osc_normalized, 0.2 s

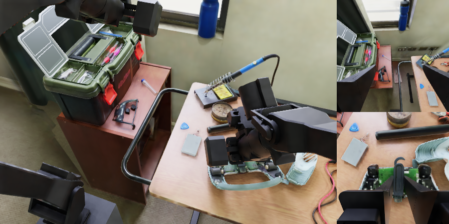R 263 -74 44, 38 19 -91, 44 -90 -1, 15. L 349 228 283, 76 -1 -65, -2 -100 -1, 86. Camera -108 -30 554, 64 23 -74, 34 -94 0

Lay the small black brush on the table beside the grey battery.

[-0.018, 0.014, 0.096, -0.008, 0.012, -0.002, 0.80, 0.000, 0.000, 0.000, 0.000, 0.000, 0.000, -1.00]
